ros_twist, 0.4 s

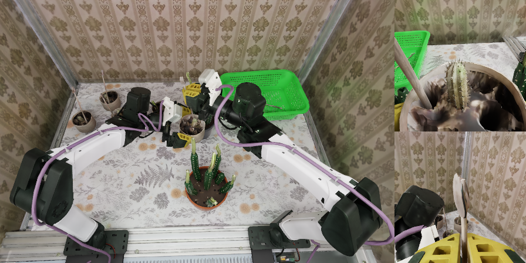R 337 -2 375, 54 84 1, 84 -54 9, 4. L 308 -12 235, -1 -97 -24, -100 1 -1, 83. Camera -91 -12 840, 54 -3 -84, -3 -100 2

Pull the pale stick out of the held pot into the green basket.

right_twist: {linear: {x: 0.002, y: 0.004, z: 0.064}, angular: {x: 0.00, y: 0.01, z: -0.02}}
right_gripper: {position: 0.000}
left_twist: {linear: {x: 0.002, y: 0.001, z: -0.001}, angular: {x: 0.00, y: 0.00, z: 0.01}}
left_gripper: {position: 0.072}
